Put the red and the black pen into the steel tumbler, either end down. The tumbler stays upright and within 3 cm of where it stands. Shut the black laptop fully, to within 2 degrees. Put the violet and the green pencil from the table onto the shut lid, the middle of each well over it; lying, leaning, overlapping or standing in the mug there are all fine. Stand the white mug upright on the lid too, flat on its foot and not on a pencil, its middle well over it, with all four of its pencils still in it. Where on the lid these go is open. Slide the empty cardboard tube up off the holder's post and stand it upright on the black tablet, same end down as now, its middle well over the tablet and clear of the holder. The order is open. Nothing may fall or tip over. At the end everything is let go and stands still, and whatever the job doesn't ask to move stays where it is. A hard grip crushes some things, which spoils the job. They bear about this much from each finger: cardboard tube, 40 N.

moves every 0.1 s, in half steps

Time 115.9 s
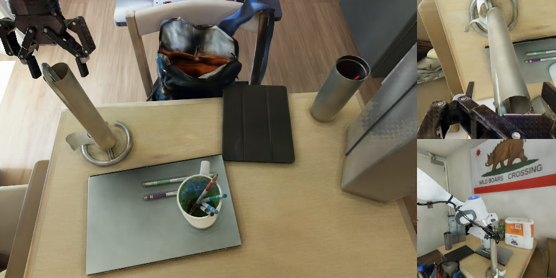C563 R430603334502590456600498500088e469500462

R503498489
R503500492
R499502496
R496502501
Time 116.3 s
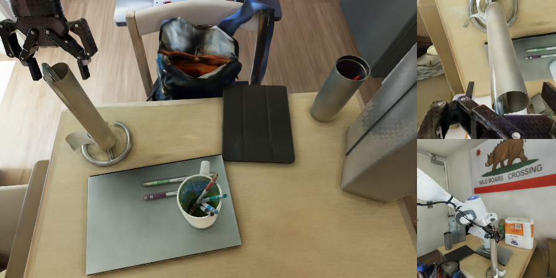C563 R431603333501589454600499500088e470500462

R494502503
R496500504
hold
hold
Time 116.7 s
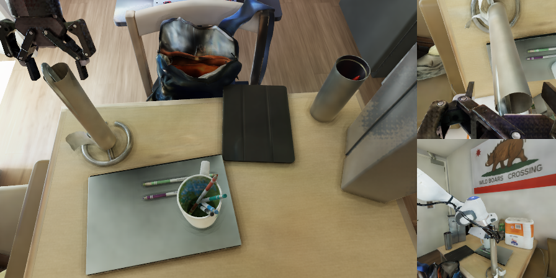C563 R430603333500589454600499499088e470501461

hold
hold
R501500501500500500460
R501500501500500500460
R501500501500500500460
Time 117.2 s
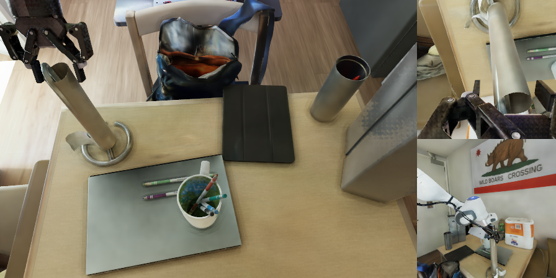C563 R430603333500589454600499499069e470501461

R501500501500500500460
R500500503500500500471
R500500503500500500480
R500500503500500500490
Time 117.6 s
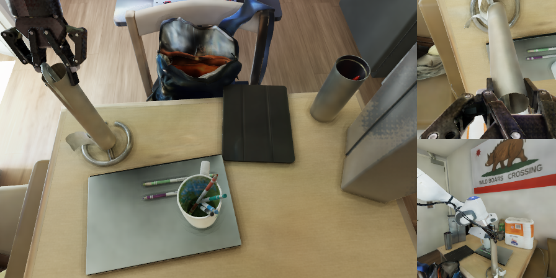C563 R430603333500589454600499499044e470500462

R500500503500500500491
R500500503500500500491
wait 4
R496478501
R489456500
R490414501
R494378500
R501354501
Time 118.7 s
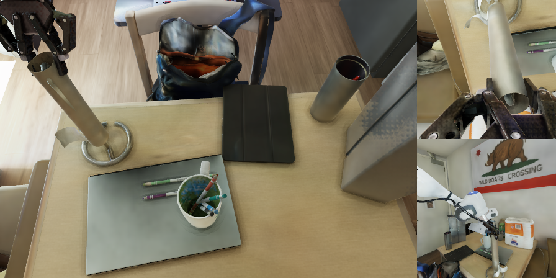C563 R429593332499588453600500499044e471498465

R503342503
R504344504
R501350504506498500490
R500354503506500500490
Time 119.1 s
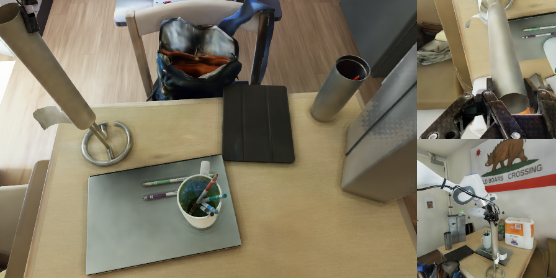C563 R429570333500588452600500500044e475494471

R500356500507500499490
R499358499507500499490
R499358499
R497358497
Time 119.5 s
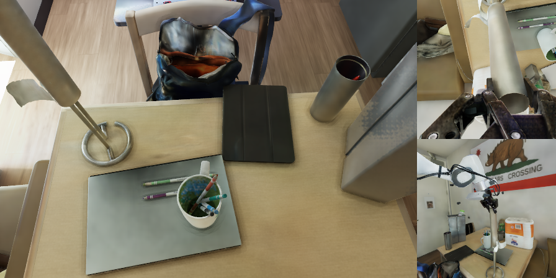C563 R429548333500588453600499500044e476493474

R496356496
R496356496
R496356493
R495402489
